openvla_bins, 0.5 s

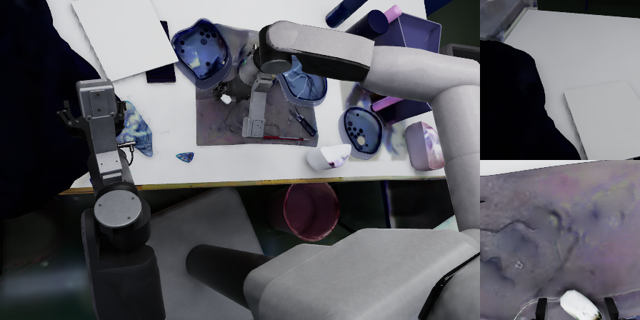R -29 -160 909, -37 17 91, -93 -5 -37, 49. L -267 -100 638, -41 -70 58, 90 -21 39, 70. Camera 849, 36 -17 -92

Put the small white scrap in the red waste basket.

125 128 136 129 129 128 176 128 128 128 128 128 128 255
